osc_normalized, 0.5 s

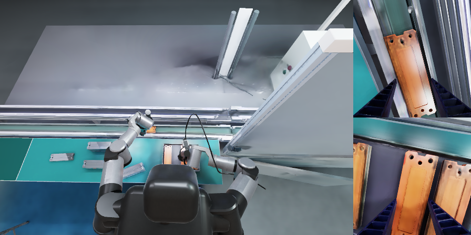R 318 -82 29, 26 19 -95, 24 -96 -12, 56. L 525 229 19, 18 21 -96, 96 -24 13, 64. Camera 59 -49 1222, 43 3 -90, 2 -100 -2

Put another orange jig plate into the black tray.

[0.003, 0.003, 0.005, 0.002, -0.004, 0.004, 0.69, 0.006, -0.003, -0.011, 0.000, 0.000, 0.000, -0.25]
